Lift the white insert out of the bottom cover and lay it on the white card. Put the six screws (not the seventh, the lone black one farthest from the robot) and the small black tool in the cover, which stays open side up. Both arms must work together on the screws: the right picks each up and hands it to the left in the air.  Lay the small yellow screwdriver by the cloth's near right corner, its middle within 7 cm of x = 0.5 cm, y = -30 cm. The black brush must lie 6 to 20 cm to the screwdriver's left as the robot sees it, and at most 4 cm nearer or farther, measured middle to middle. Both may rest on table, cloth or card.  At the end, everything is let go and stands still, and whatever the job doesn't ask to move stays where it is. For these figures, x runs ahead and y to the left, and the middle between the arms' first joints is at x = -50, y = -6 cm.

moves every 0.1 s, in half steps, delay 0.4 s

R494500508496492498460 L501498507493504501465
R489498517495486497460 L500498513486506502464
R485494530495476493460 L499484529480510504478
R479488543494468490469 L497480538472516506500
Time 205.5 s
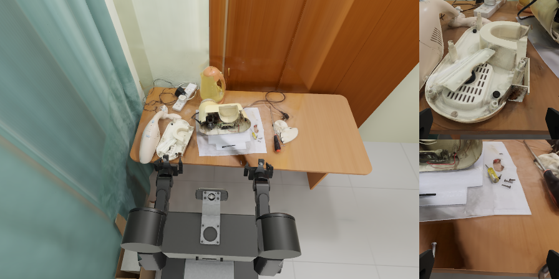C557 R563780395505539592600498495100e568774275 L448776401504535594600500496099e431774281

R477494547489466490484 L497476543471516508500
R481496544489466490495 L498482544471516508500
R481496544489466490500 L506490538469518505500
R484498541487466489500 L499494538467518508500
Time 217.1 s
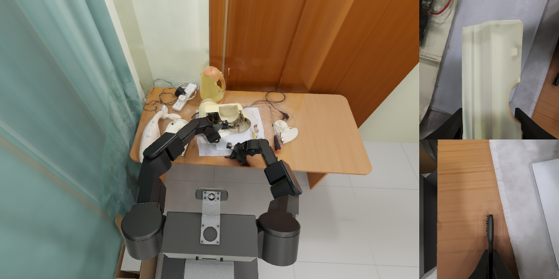C557 R530795411443582508515500599004e591740344 L510779433535593513537500407044e441715373

R492492507 L499520515
R492492507 L500512513
R492492507 L496508512
R492492507 L496508509
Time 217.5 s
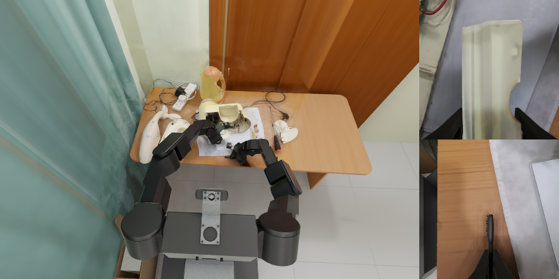C557 R530795411443582508515500599004e591740344 L513787435534593513537499407044e450715374

R492492507 L496510507
R492492507 L497510505
R491492509 L497508505
R491492509 L495508502
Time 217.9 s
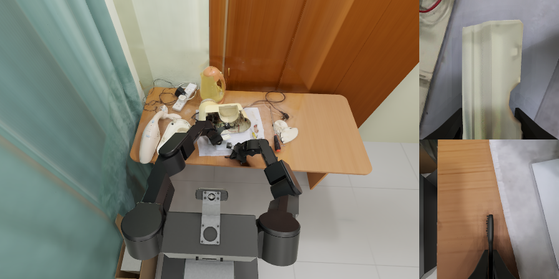C557 R530795411443582508515500599004e591740344 L513791436534593513538499407044e456714374

R492492507 L495506502
R492492507 L496504500
R491492509 L496504500
R492492507 L496504500
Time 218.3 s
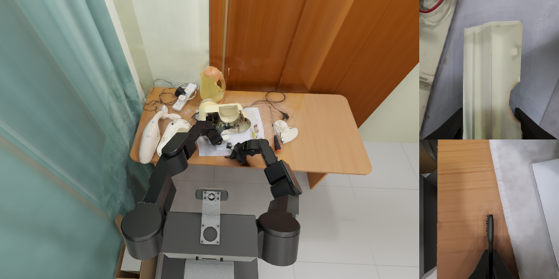C557 R530795411443582508515500599004e591740344 L514792437534593513538499407043e459713374

R492492507 L496504500
R492492507 L496504500
R492492507 L496504500
R492492507 L496504500
R492492507 L496504500
R492492507 L496504500
R492492507 L496504500
R492492507 L496504500
R492492507502500501518 L496504500500500500515
R492492507502500501518 L496504500500500500515
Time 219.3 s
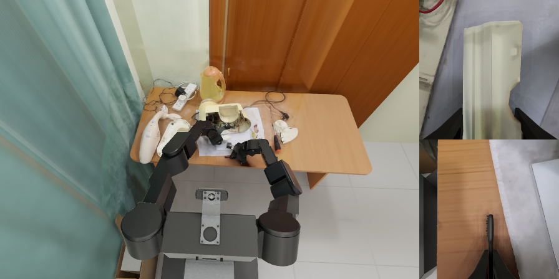C557 R530795411443582508515500599004e591740344 L514792437534593513538500407043e460713374

R491492509504500502513 L498502499500498500510
R492492512 L505498498
R492492507 L507498495
R492492507 L505496498
R493492505 L502496501
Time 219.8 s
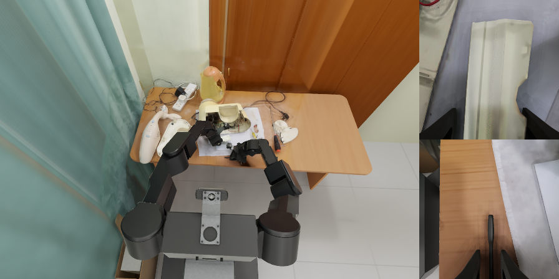C557 R530795410443582508515501599019e591740344 L512793438533594514538500408057e460713374

R493492505 L495498502
R493492505 L494500504
R493492505 L495500502
R493476505 L495486502
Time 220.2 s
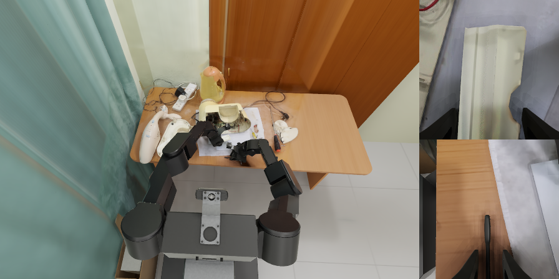C557 R530795411443582509515500599021e591740344 L514793437533593514538501407057e460713374

R493458505 L495470502
R502432519504508504523 L499440502
R513410533508518506523 L506416501
R531426546512528508513 L501410489507512481495
